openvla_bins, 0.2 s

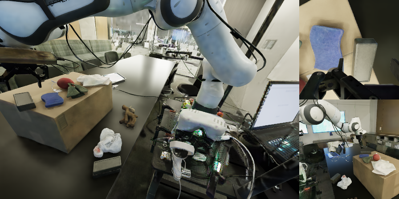R -497 -49 427, -38 78 49, -58 22 -79, 78. Camera 627, 15 -84 -52

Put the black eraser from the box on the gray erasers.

127 132 130 128 129 129 227
